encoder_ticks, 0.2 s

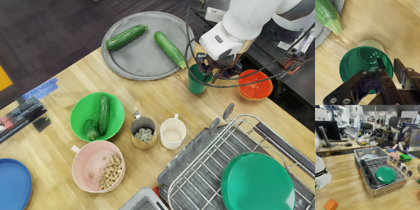R joints 7 17 -12 -158 -32 179 -10, 382 -5 66, 6 -8 -99, -59 80 -10, 23. Camera 746 182 626, -28 -35 -90, -78 62 0
2126,2245,1916,256,1681,4085,1935,23

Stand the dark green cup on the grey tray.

2121,2240,1921,255,1683,4080,1932,0
